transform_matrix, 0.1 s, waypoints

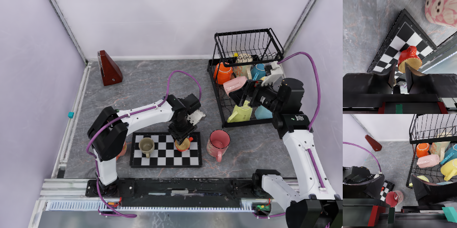R 305 -217 281, 81 50 -30, 38 -85 -37, 86. L 194 19 86, 0 -19 -98, -78 -61 12, 29. Camera -171 20 942, 50 3 -87, 1 -100 -3
right matrix: 0.440 0.382 0.813 0.305 -0.184 -0.848 0.498 -0.217 0.879 -0.368 -0.303 0.281; gripper: 0.086
left matrix: 0.627 -0.779 -0.005 0.194 -0.766 -0.615 -0.189 0.019 0.144 0.122 -0.982 0.086; gripper: 0.029

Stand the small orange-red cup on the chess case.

right matrix: 0.441 0.382 0.812 0.305 -0.180 -0.849 0.497 -0.216 0.879 -0.365 -0.306 0.280; gripper: 0.087
left matrix: 0.626 -0.780 0.004 0.186 -0.764 -0.615 -0.193 0.029 0.153 0.118 -0.981 0.122; gripper: 0.030
